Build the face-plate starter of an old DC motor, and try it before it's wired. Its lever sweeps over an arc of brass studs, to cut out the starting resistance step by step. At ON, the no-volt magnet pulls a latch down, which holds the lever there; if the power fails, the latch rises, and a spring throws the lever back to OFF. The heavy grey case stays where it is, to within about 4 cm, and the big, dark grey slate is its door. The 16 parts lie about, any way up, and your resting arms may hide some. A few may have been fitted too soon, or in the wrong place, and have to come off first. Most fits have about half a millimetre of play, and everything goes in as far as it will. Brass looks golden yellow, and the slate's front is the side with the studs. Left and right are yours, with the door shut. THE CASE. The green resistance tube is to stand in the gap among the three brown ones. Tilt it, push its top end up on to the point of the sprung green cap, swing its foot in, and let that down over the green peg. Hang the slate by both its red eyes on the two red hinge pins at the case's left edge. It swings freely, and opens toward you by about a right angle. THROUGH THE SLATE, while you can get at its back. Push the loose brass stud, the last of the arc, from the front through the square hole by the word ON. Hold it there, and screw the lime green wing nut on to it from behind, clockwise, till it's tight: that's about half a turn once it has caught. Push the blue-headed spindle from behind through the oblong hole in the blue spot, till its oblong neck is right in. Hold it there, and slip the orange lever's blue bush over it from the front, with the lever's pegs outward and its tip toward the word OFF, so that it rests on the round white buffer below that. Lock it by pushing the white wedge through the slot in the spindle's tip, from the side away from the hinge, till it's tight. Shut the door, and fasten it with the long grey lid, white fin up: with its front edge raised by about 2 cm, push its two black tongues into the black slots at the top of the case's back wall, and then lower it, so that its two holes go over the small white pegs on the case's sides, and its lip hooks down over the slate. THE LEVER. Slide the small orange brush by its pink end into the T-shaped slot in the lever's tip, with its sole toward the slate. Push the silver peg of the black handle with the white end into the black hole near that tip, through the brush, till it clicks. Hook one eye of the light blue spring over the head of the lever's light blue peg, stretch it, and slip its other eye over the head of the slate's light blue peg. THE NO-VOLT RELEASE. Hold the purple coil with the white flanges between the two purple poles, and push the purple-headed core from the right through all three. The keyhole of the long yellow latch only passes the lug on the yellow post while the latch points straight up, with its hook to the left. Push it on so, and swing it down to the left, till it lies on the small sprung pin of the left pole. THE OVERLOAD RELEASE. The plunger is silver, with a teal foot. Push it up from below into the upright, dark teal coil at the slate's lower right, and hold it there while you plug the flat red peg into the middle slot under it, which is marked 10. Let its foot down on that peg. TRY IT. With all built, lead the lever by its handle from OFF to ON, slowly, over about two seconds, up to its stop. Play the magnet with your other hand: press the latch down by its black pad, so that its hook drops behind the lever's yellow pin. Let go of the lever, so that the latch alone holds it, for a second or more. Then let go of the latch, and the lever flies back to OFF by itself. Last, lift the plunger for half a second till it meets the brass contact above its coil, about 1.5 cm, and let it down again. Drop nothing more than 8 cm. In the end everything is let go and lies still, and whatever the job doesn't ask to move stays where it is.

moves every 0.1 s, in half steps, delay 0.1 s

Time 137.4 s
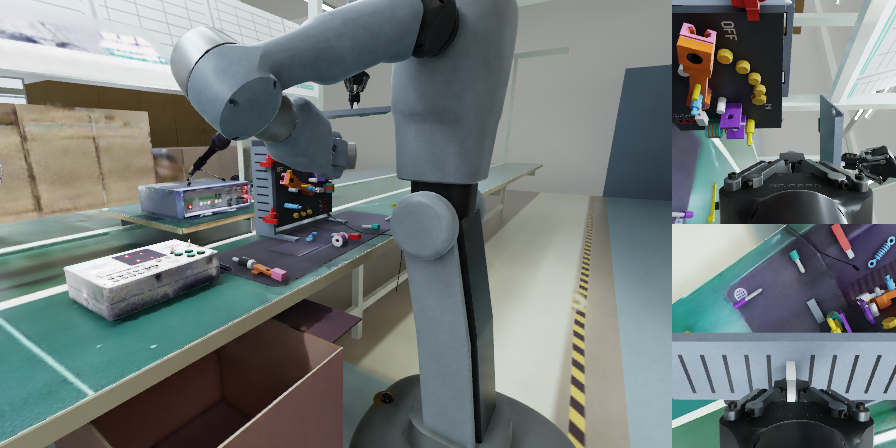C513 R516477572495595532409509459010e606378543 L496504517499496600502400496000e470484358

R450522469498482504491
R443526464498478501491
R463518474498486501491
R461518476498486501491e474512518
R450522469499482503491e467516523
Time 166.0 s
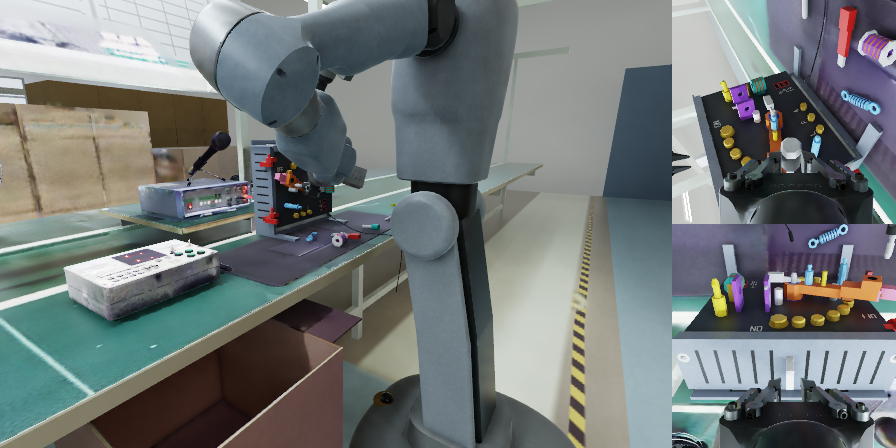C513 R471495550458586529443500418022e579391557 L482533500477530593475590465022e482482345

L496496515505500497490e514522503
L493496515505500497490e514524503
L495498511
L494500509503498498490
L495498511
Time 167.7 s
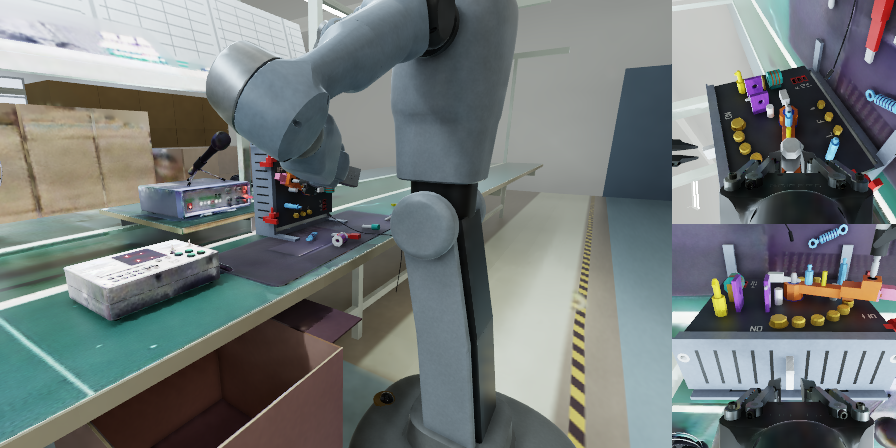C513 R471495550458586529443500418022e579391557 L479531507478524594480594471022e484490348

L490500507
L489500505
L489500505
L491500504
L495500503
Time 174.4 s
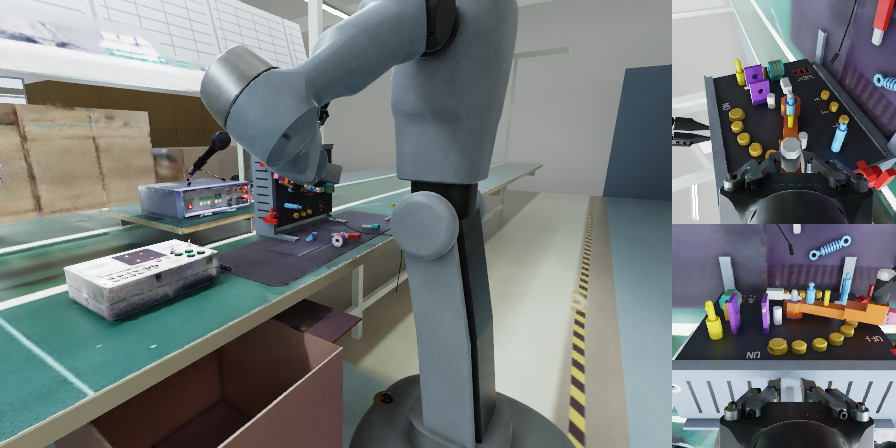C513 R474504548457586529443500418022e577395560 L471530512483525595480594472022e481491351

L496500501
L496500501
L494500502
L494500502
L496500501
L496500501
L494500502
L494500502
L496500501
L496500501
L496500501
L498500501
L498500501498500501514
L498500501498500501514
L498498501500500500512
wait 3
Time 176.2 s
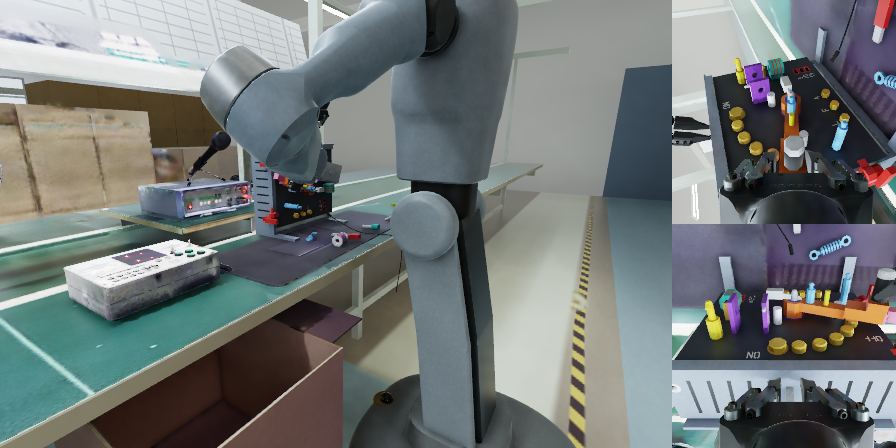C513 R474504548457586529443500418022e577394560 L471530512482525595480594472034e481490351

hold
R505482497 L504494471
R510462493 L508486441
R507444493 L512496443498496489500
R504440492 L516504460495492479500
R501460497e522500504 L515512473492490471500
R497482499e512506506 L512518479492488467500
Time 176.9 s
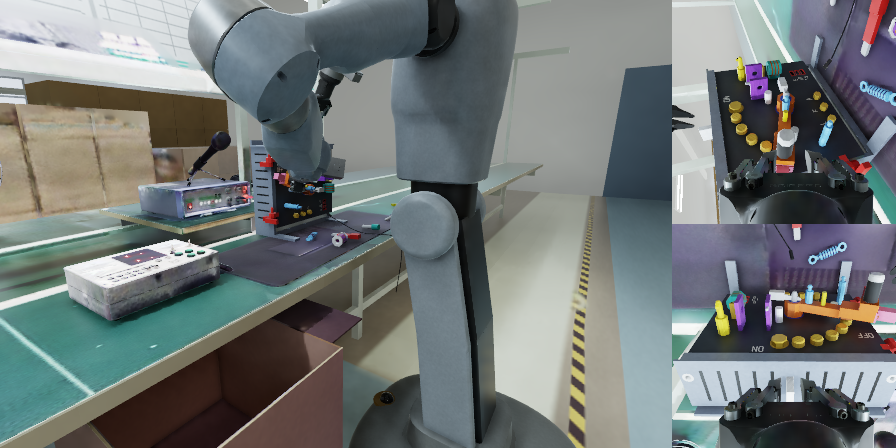C513 R477496546458586529443501418022e582392558 L472530501481530594491595468034e482480344

R497494499 L511520480493486466500
R497492499 L511522480491486465500
R497492499 L511524480491486465500
R497492499 L509520482492486467500
R498494501 L509524482492486467500
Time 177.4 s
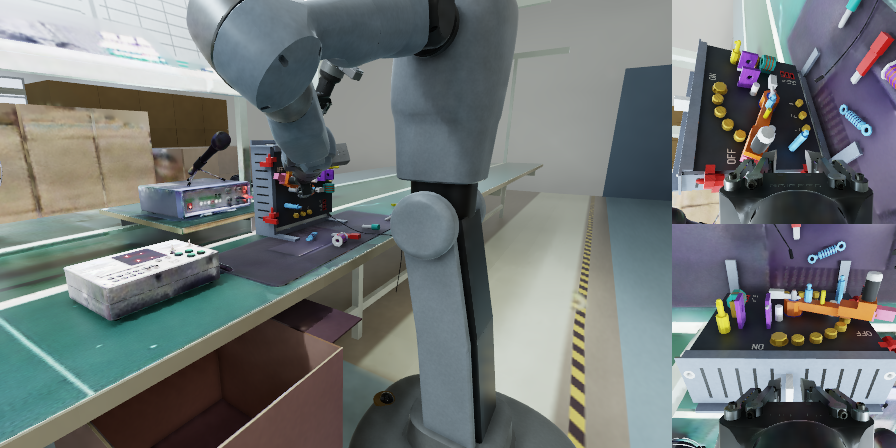C513 R477495546458586529443500418022e583393559 L475536496481543588527589463034e482477343

R498496501 L509524484492486467500
L508528487491486465500
L507528493492486467500e513522501
L505532497492486467500e515532504
L505536497492486464500
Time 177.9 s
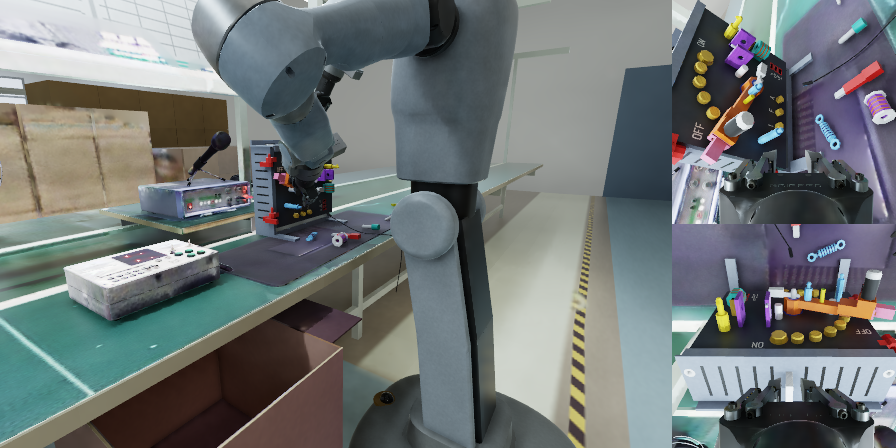C513 R477494546458586529443500418022e583392559 L477543493486555582558572462034e484480343

L500538500492486467500
L499542503492486467500
L500542510492486467500
L496546512491484465500
L496544515491484465500
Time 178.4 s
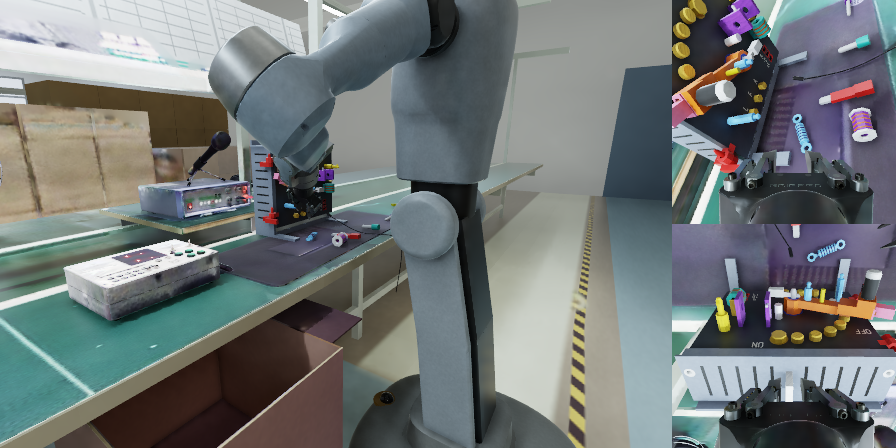C513 R477494546458586529443500418022e583392559 L479554494496565576583545466034e486490347

L495546513492484467500
L495542511493486468505
L496538508492490474505
L493530507494490480500
L496516505498494489500
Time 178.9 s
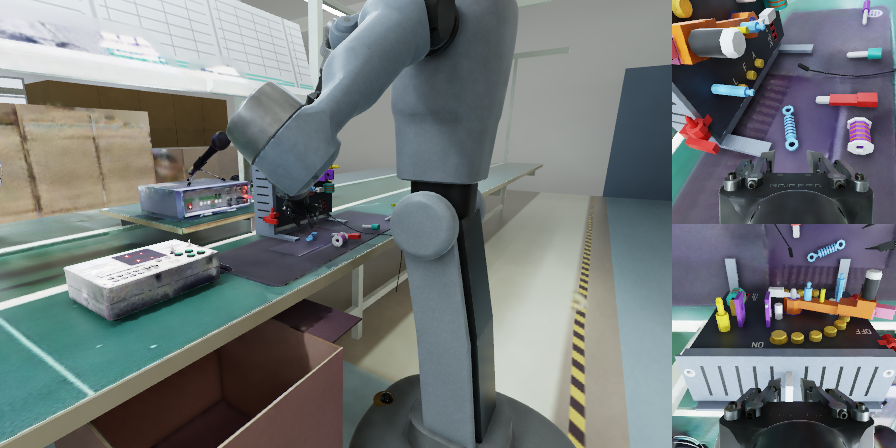C513 R477494546458586529443500418022e583392559 L480564497506570572595518475038e487501354

L498516501497496492500
L499516503496496488500
L501514504496496488500
L495512503497496492500
L499512503497496492500e490498507
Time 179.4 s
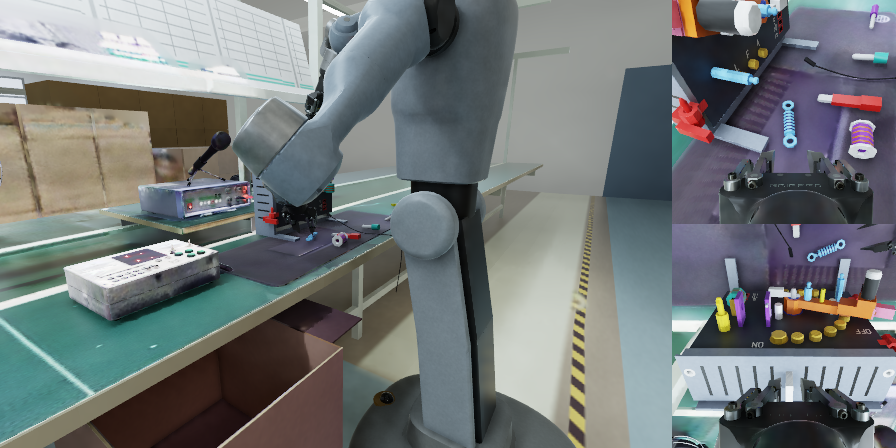C513 R477494546458586529443500418022e583392559 L480568498510571570597508478039e488504356

L499512503499496491500e487494506
L498514501497496492500
L497512499497498495500
L500506500
hold
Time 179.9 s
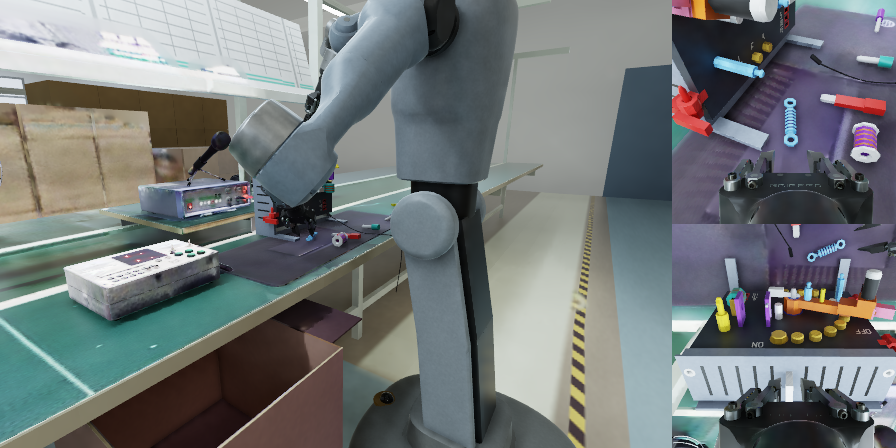C513 R477494546458586529443500418022e583392559 L479570499512571569598502481039e486504358

hold
hold
hold
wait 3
L504510524502500499500
L508522548503500498500
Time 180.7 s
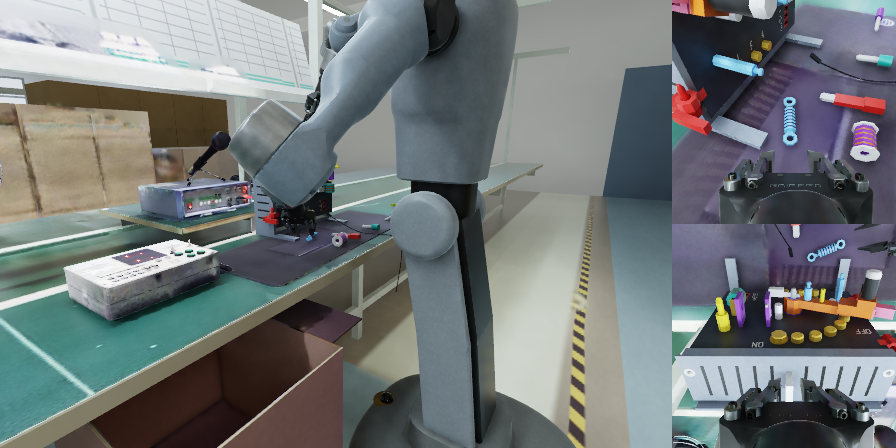C513 R477494546458586529443500418022e583392559 L480571500513571569598501481039e486505359

L509526545
L502526530
L497516514500498500462
L498506504500498500462e492496503
L497502499500500500473e490492500
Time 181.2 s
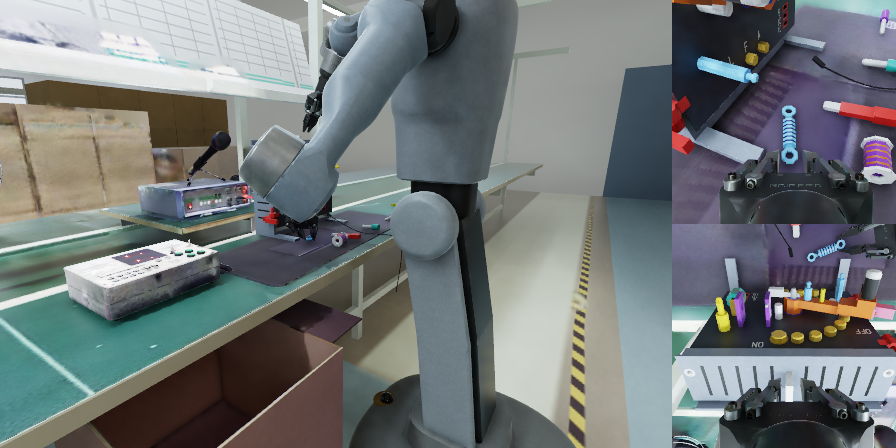C513 R477494546458586529443500418022e583392559 L482575508514570570598500481023e487511366

L497500499500500500482
L497502499500500500482
L497502499498500501482
L499478498
L499456498
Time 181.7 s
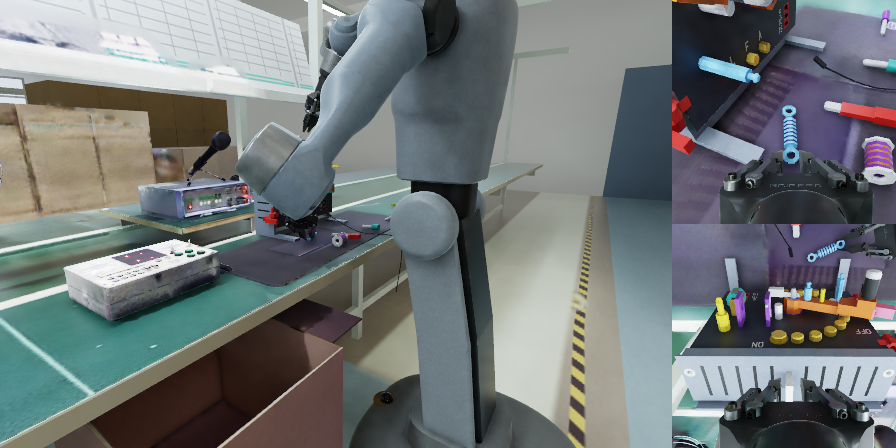C513 R477494546458586529443500418022e583392559 L481575507514570570598500481019e485510366

L498438504
L500436507
L502460506e482482495
L502482503e486486497
hold
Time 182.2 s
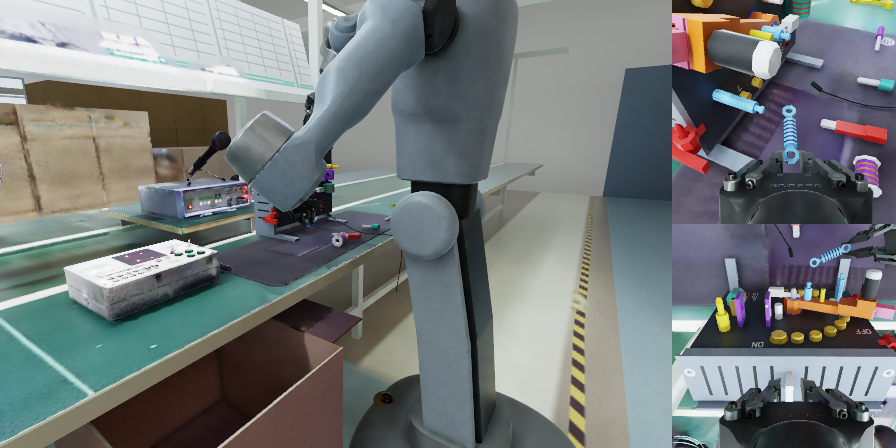C513 R477494546458586529443500418022e583393559 L481565508513570570598500481019e483507364

L504498502
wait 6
R494508470489502502500 L500492478506494508490
R491518441479506505500 L501484456510490518490
R491522431476506504500 L512484443506490520490
R493524430475504503500 L514478449508490519490
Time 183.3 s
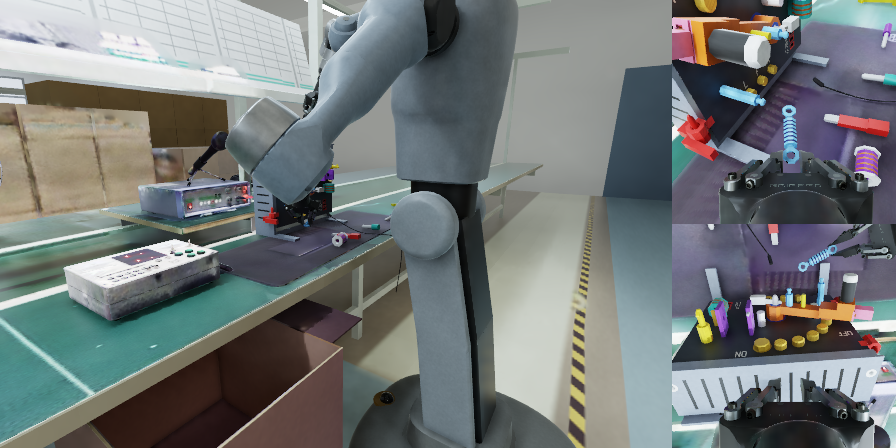C513 R475496539456587522441491420022e581394560 L480563502504568573599509486019e486502357

R490524429475504503500e481534522 L513478448508488519490e514438439
R491524431475504503500e481538525 L511482446508488519490e509434446
R493528430475504503500 L514482449508492519490
R493528430475506503500 L509484450507490517490
R493530430475504503500 L503482452507490517490
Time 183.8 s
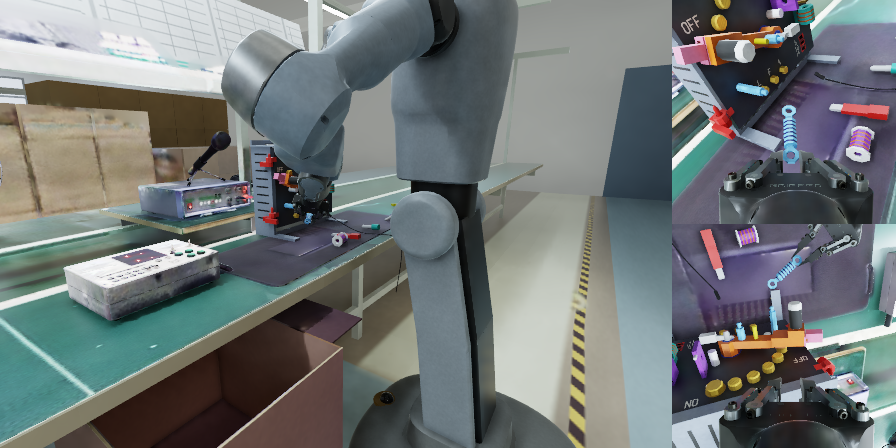C513 R472501521454588505437471428022e577401565 L481557489483560578596528499019e490488343

R493536434476504504500 L499484457508490519490
R495542436478504503500e472548519 L492484460506488520490
R498546433478504500500e468552520 L493488458505490518490
R499528457486502500500 L500494476504496509490
R500532461487502502505 L492496478504494509490
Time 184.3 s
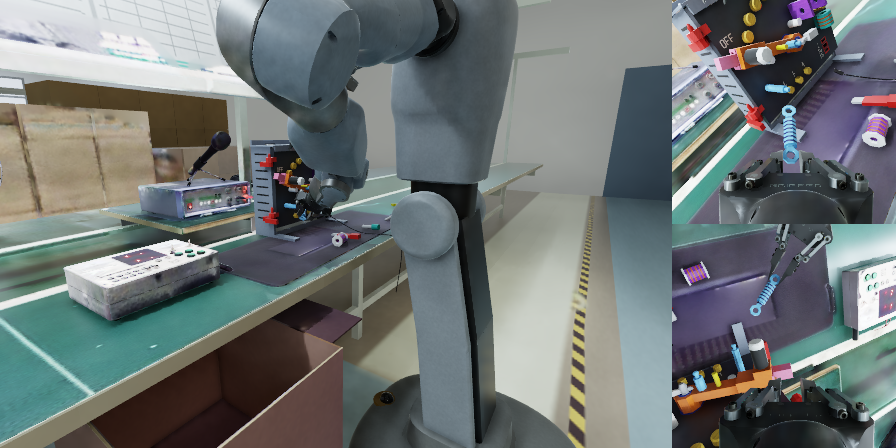C513 R470510506451586490435456438022e570411569 L478552479466550579589544511019e492477337

R493540451482504502505 L479486476506490515490
R500556440480502499500 L478492469504490517490
R500538458486500500500 L485496479504494512490
R499536460487502502500 L484496480504492512490
R493544451482504502500 L474488477506490515490
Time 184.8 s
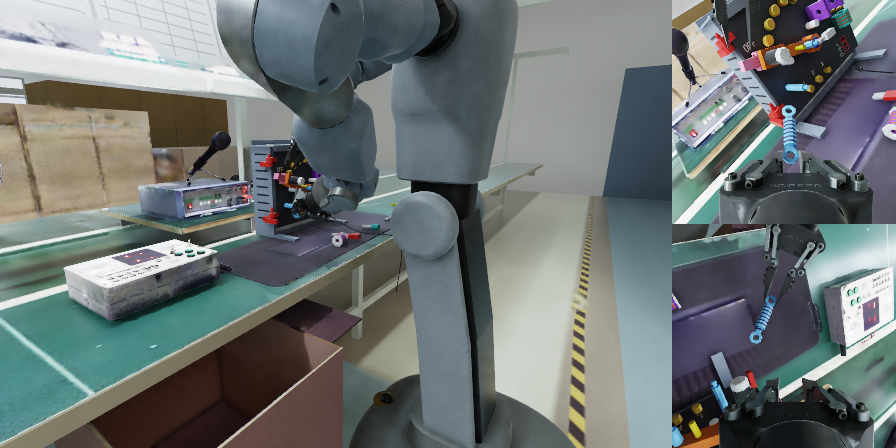C513 R468519496448583480435446447026e565419570 L473548474454541579582554520019e493475335

R501552441481502501500e471568510 L475492474506490515490
R500536461487502499500e481554508 L481496479504494512490e515506494
R501530466488502501500 L484498484502494511490e517508493
R493526468489504502500 L481494486502494511490
R500528468490502500500 L484496487501494509490
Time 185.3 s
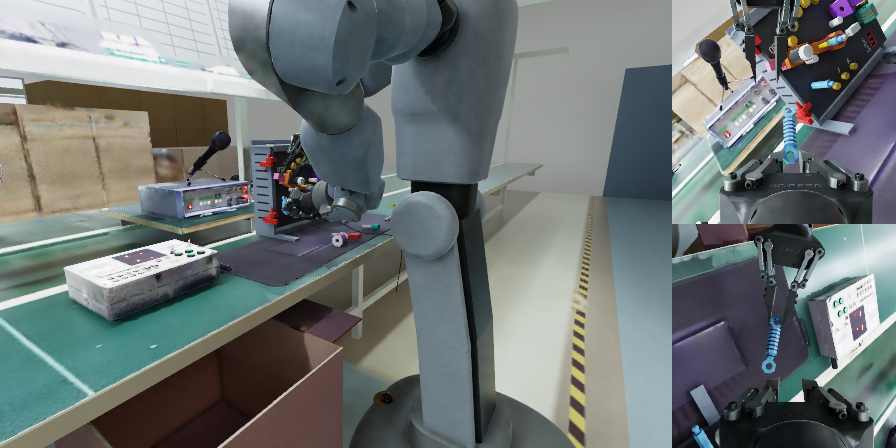C513 R466527485445578471435438456026e560431572 L468545470444530577573562529019e495476334

R500522476490500500500 L489498488503496508490
R499518481493500500500 L493500490502496506490
R500516486496502501500 L493504490
R501514484 L495502493501498504490
R503512486497500499500 L493500493
